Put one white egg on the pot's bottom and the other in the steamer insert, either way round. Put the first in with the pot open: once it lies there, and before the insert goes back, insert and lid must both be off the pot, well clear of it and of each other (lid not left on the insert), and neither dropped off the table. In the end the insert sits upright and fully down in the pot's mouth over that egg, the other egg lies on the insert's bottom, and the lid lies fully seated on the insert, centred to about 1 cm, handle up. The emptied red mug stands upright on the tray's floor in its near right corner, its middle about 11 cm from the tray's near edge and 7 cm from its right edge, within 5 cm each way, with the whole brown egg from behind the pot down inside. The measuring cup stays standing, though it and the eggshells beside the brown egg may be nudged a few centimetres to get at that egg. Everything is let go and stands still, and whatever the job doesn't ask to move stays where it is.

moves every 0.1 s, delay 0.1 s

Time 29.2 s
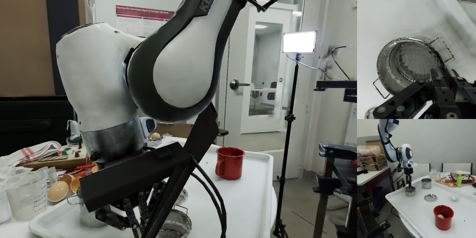C511 R486573335520598510412522458009e555425340

R501500500500500500521
R501500500500500500511
hold
hold
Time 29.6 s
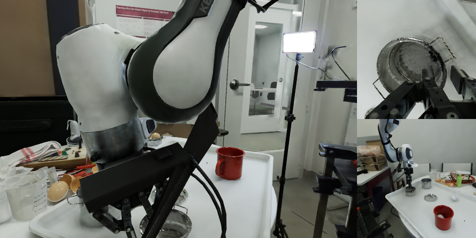C511 R487574335520597510412522458030e555425340

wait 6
R499491499
R497484498
R496470500
R495458503499499500500
R498453515498498500528
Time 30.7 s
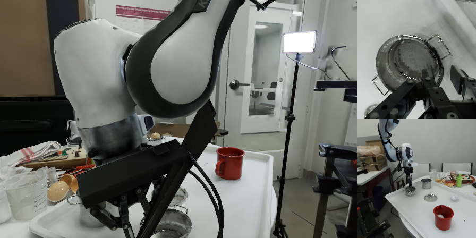C511 R485571335519598510412522458030e556423340

R503453526497497501528
R508461537496496501526
R513469543495495500516
R514475543494495500507
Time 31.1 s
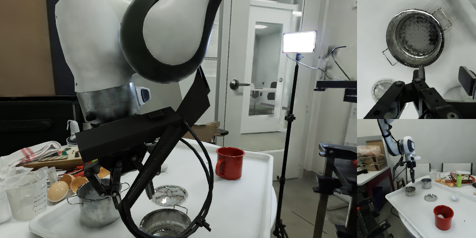C511 R482560344516598512412520457055e560417342

R513480542494495501500
R512482540494495502500
R510483539494495503500
R509486540494494503500
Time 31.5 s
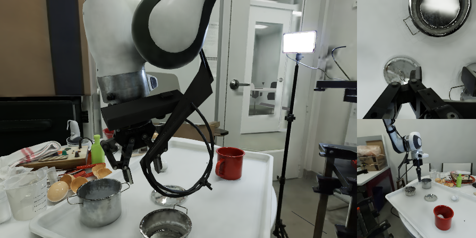C511 R483555359515598511413518454059e564414349

R508488541494494503500
R507491542494494503500
R506495542494494504500
R505498543495495504500
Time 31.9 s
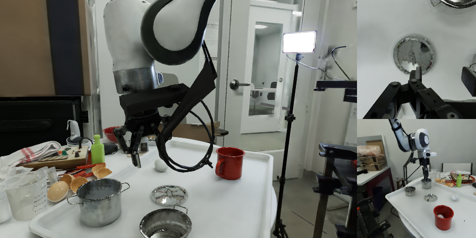C511 R485553373513599509415516450059e567412354

R503501543495495504500
R502504543495495504500
R499507544495494504500
R497510545495494505500
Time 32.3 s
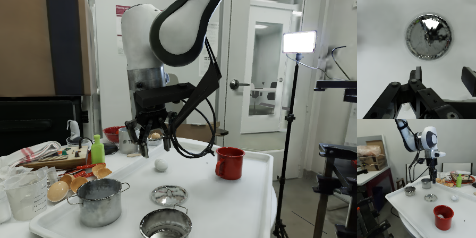C511 R487553387510599507416513448059e569413360

R496513546495494505500
R496515547495495505500
R495515547495495505500
R494515546495495505500
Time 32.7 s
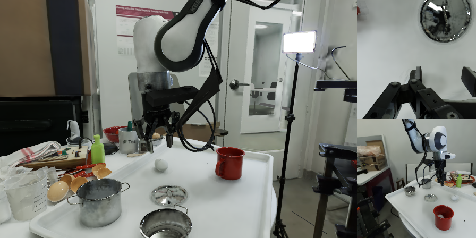C511 R488555401507600506417509444059e570416367

R493515543495495505500
R493514537495495504500
R492511526496495504500
R492511519496496504500
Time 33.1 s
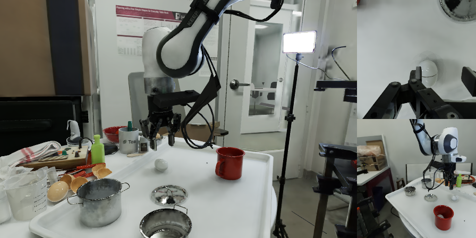C511 R489559414505600504419506442059e571421373

R492511514496496504500
R492510513496497504500
R492510512496497504500
R493509511496497504500
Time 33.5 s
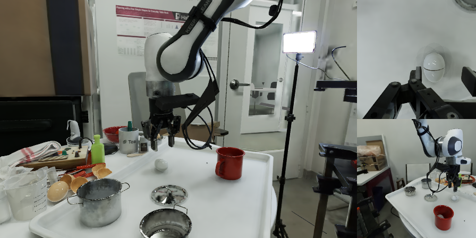C511 R488561419504600504420505440059e571425375

R493507507496497503500
R493507506496497503500
R493507505496497503500
R494508505496498503500
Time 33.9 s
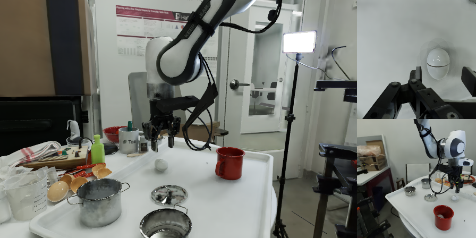C511 R488563422503600504421505439059e571427377

R495508504496498503500
R495506503496498503500
R495504501496498503500
R494502500496498503500
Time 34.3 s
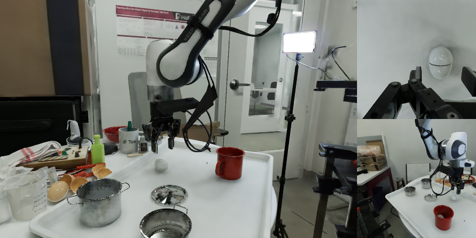C511 R488565423503600503421504439059e571429378

R494501499496498503500
R495501499496498503500
R496501500497498502500
R498501501
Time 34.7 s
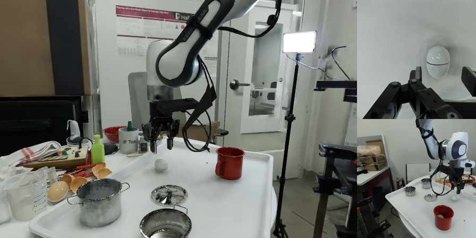C511 R487565423501600501421502438059e571429378

hold
hold
hold
hold
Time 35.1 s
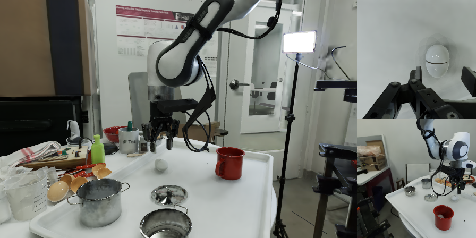C511 R486565423500600500422500437059e571430379

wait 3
R502508500501498500500
R502516499501496500500
R502522499501495500500
R501525501501496500500
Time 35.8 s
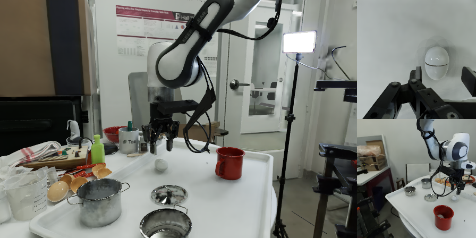C511 R487567422501600499423500436059e571431380

R499523503502497501500
R498519505502497501500
R498515506503497501500
R499510507503498500500
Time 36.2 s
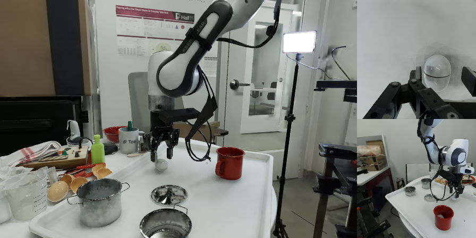C511 R487573421500600497425499434059e570435381

R499509507503498500500
R499509507503499500500
R500511507503499500500
R500511506503499500500
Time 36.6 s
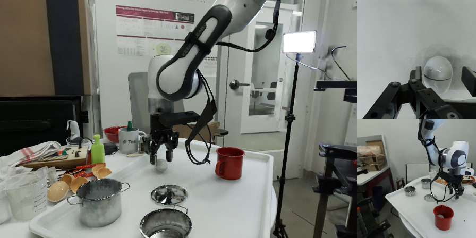C511 R487575421500600497425498434059e570437381

R500509506503499500500
R499506506503498500500
R499503506504498500500
R499502506504498500500
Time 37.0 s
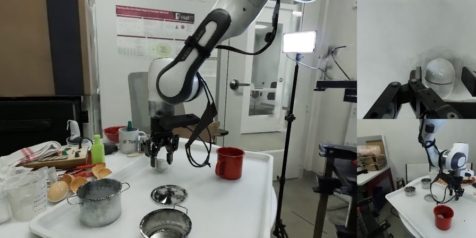C511 R487577421500600497425498434059e569439381

R500501506504499500500
R500502506504499500500
R500502505503499500500
R500501502
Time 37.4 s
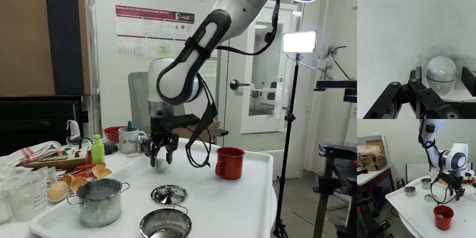C511 R487577422500600499426499433059e569439381

R500501501
hold
hold
R501500500500501500460
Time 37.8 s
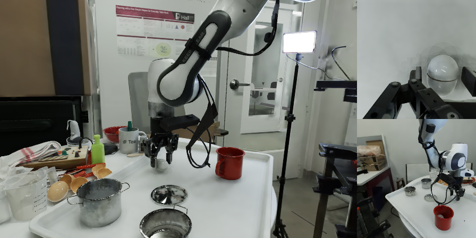C511 R487578423500600500427500432059e569439381

R501500500500501500460
R500500499500501500460
R500500499500501500460
R500500499500501500461
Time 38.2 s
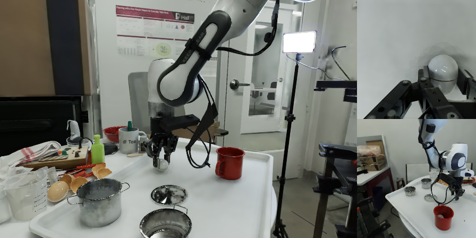C511 R487578423500600500426500433039e569439381

R501500499500500500461
R501500499500500500461
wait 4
R501491499
R501483499
R500470497
R499458494499498499490
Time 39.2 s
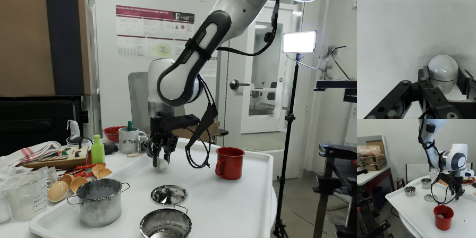C511 R486577423500600501426500433039e569438380

R495456481499494499490
R493458468498490498490
R491465457498486498490
R490471452498484497490
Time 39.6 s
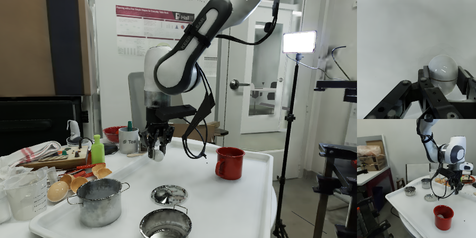C511 R482568420498600502428500430039e569433378

R490474452498482497490
R490475453499482497490
R490475455499482497490
R491475456499482497490
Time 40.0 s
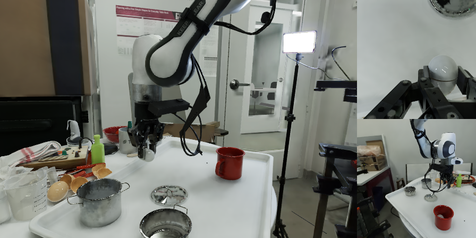C511 R476563406498600501439500421039e567428373

R496479469499486497490
R496478469499485497490
R494478468499484498490
R491477463499482498490
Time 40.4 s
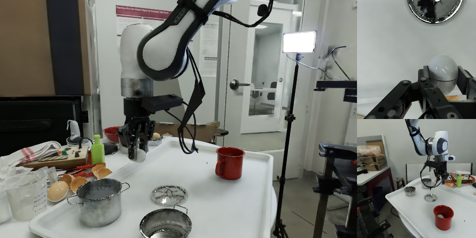C511 R471559395498600501450500414039e566426369

R495479470499486497490
R494480468499486497490
R493480467499485497490
R489479462499483497490
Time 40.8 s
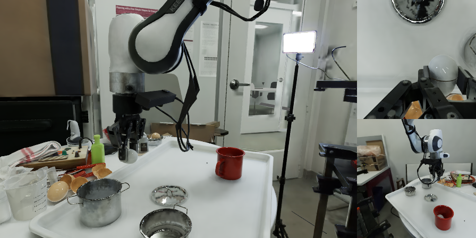C511 R467556385498600501461500408039e565424366

R493482471499486498490
R490484470500485498490
R490486472500485498490
R489488472500485497490
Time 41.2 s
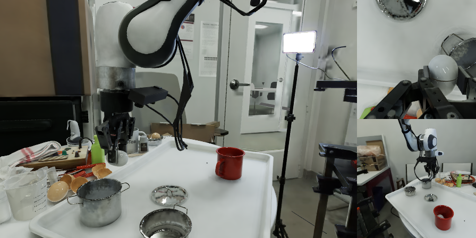C511 R463553374498600500473500404039e563423363

R491489478500488497490
R491493482500489498490
R492497486499490498490
R493500488499490498490
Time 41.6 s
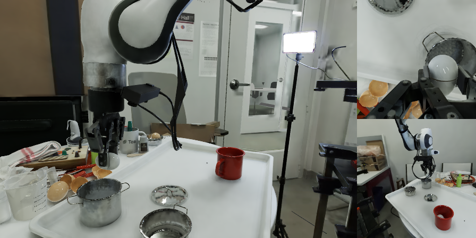C511 R461552366499600501482501402039e562423360

R493501489499491498490
R492501491499492498490
R493500494499494498490
R494501495499494498490
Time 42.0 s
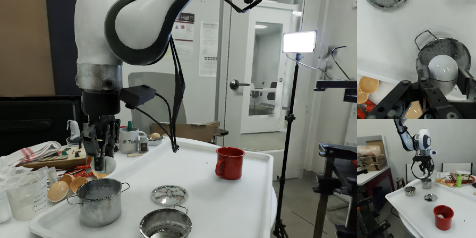C511 R459553363499600501488501401039e561424358

R494503496498494498490
R494504496498493498490
R494504496498494498490
R495502497499495499490
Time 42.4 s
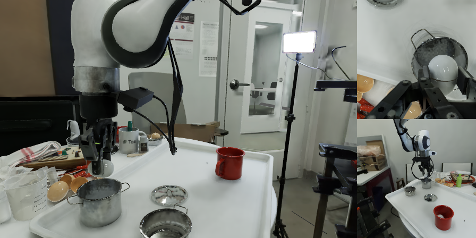C511 R459554361499600501491501400039e560425358

R496500498499496499490
R496498500499496499490
R496497500499497499490
R496496501499497499490
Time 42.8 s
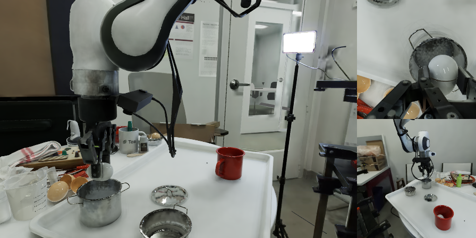C511 R458555361499600501492501400039e560426358

R496497501499497499490
R497497500499497499490
R498498500
hold
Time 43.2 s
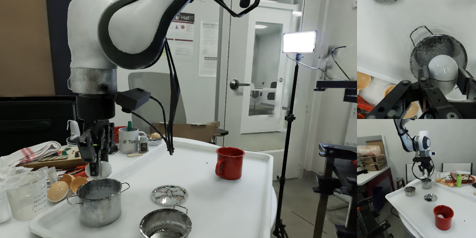C511 R457555361499600501495501400039e559427358

hold
hold
hold
hold
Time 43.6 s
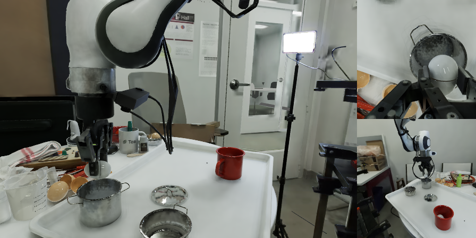C511 R457555361500600501495501400039e559427358

R501507499
R500514498
R500526498
R498532499
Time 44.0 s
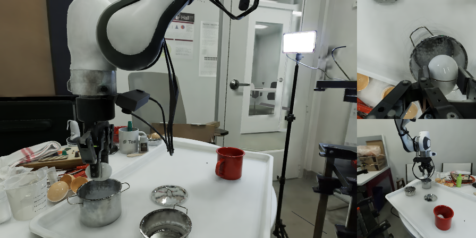C511 R458556361501600500495500400039e559428359

R496532500
R494529502
R493524503
R493519504503500502490
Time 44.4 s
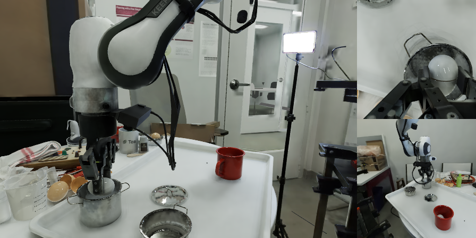C511 R459565359502600498494498400039e557434360

R493516504503500502490
R493513504503499502490
R493509504503499502490
R494509504503499502490
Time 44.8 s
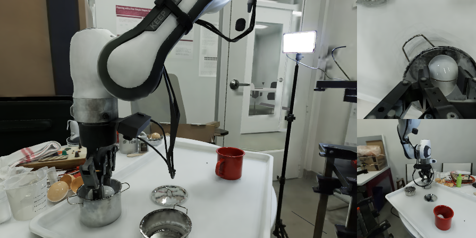C511 R459569359502600497494497400039e556437360

R494509504503499502490
R495511504503499502490
R495510504504499502490
R495507504504499503490
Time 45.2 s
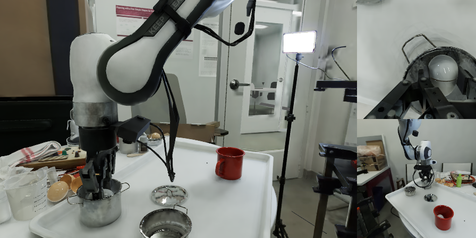C511 R459572360502600497494497400039e555439360

R495505503504499503490
R495502503504499502490
R496501504503500502490
R496501504503500502490
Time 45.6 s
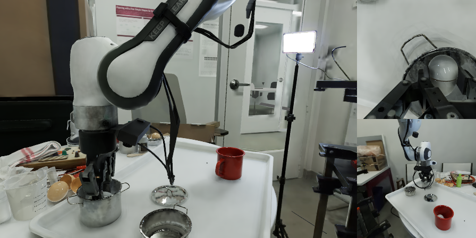C511 R458573360502600497495497400039e555440360

R497501503503500502490
R498501502
hold
hold
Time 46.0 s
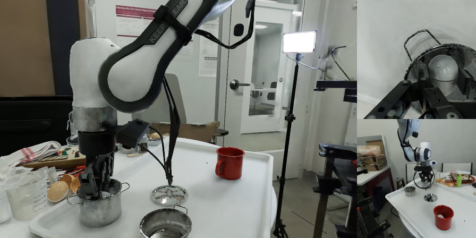C511 R457573360500600500496500400039e555440358

hold
hold
hold
hold
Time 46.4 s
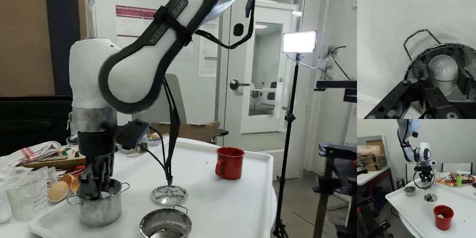C511 R457573361500600500495500400039e554440358

hold
hold
hold
R501499500500500500514
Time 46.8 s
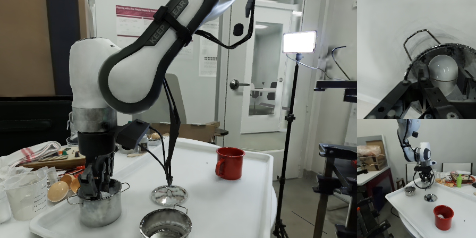C511 R457573361500600500495500400039e554440358

R501499500500500500508
R501499500500500500508
hold
hold
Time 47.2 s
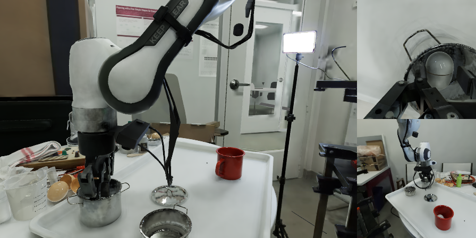C511 R457573361500600500495500400047e554440358

hold
hold
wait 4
R502490499
R501482500
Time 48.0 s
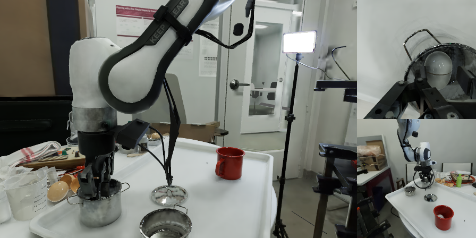C511 R457573361500600500495500400047e555440358

R501466500
R502454499
R510453493499498499500
R518457488500497498500
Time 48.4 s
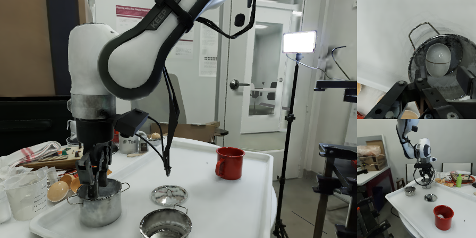C511 R456565362498600502495501400047e556434358

R531471478501494497490
R540484472502491497490
R539492472503491498492
R540496471504490500500
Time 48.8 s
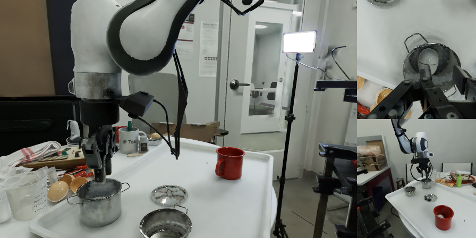C511 R462556357499600503501503400036e560424356

R540496470504489500500
R541495470505489501500
R532494478505491501500
R532495479505491501500
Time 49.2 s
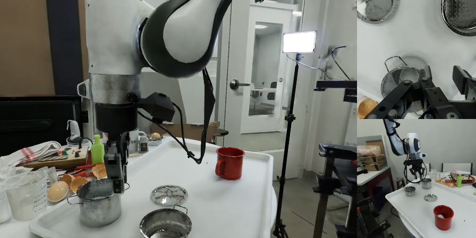C511 R473557348498600506512506401036e564416353

R532496478506490501500
R535498475506489502500
R528498480505492501500
R528499479505491501500
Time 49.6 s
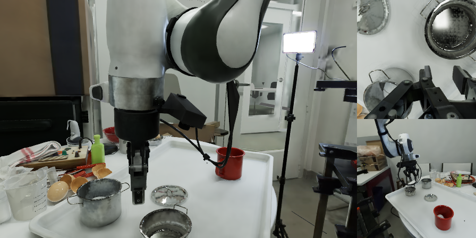C511 R484558341497599511521511403036e566410349

R526500480505491502500
R525501480505490502500
R519501483504493502500
R515501486504493502500
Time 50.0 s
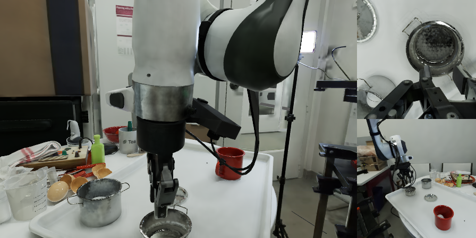C511 R494559334495599514530515406036e568407344

R510501489504494502500
R507502491504495502500
R504502492503495502500
R501501493503496502500
